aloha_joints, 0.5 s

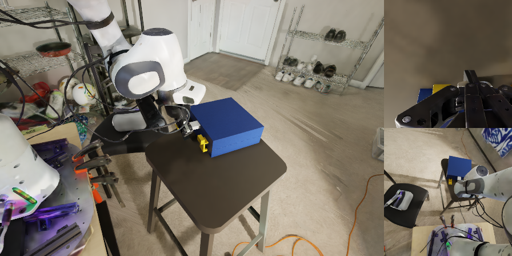R joints -19 11 9 -152 -7 174 5, 467 -70 -2, 20 -3 -98, 12 99 0, 0. Camera 223 -494 441, 41 65 -64, 86 -52 3
[-0.336, 0.194, 0.161, -2.656, -0.127, 3.042, 0.086, 0.00]

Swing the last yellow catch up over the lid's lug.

[0.024, 0.156, -0.060, -2.737, -0.352, 3.099, 0.477, 0.00]
